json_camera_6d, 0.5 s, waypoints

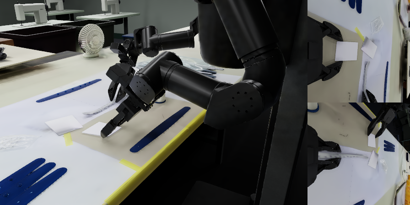R -171 -13 1191, -28 93 -24, -89 -17 42, 21. L -154 100 942, -59 60 54, 42 -34 84, 81. Camera 461, 0 -92 -39
{"right": {"position": [-0.171, -0.013, 1.191], "rotation": [-0.353, -0.330, -0.875, -0.891, -0.166, 0.422], "gripper": 0.021}, "left": {"position": [-0.154, 0.100, 0.942], "rotation": [-0.693, -0.719, 0.050, 0.419, -0.345, 0.840], "gripper": 0.081}}

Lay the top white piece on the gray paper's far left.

{"right": {"position": [-0.172, -0.013, 1.191], "rotation": [-0.351, -0.329, -0.877, -0.891, -0.170, 0.421], "gripper": 0.005}, "left": {"position": [-0.152, 0.099, 0.943], "rotation": [-0.696, -0.716, 0.048, 0.416, -0.349, 0.840], "gripper": 0.065}}
